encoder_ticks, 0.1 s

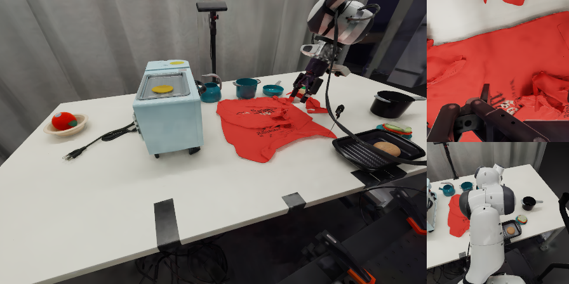R joints -22 49 -5 -78 30 113 -107, 653 -226 69, 1 41 -91, -92 37 15, 88. Camera 159 382 404, 72 -30 -62, -41 -91 -3
1794,2604,1986,1163,2385,3336,825,88

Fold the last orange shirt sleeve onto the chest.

1818,2553,1955,1076,2418,3419,948,89
